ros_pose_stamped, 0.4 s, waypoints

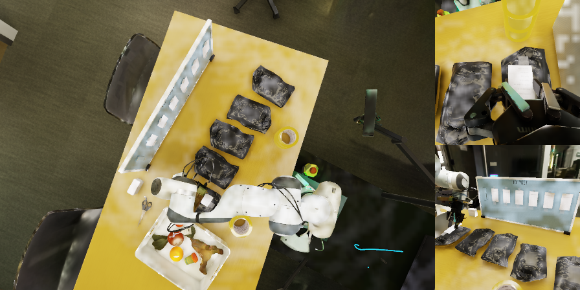R 518 225 99, -54 -1 -84, 9 99 -7, 56. Camera 529 31 1432, 3 -6 -100, -89 -46 0
pose: {position: {x: 0.5181, y: 0.2249, z: 0.0992}, orientation: {x: -0.055, y: -0.959, z: 0.020, w: 0.278}}
gripper: {position: 0.0560}

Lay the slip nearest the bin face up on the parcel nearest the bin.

pose: {position: {x: 0.5152, y: 0.2392, z: 0.0732}, orientation: {x: -0.041, y: -0.948, z: -0.014, w: 0.315}}
gripper: {position: 0.0156}
